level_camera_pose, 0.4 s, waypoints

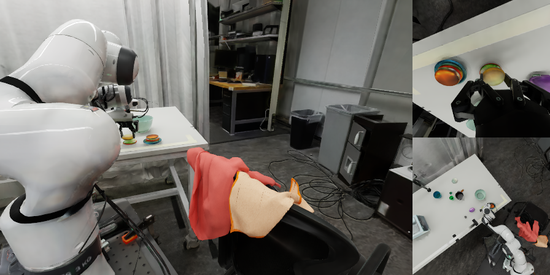R -428 416 1075, -1 98 20, -100 0 -3, 61. Camera 456, 0 36 93, 100 0 0
R393604519499598520400500497061

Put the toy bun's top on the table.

R393602520499598521400499497021
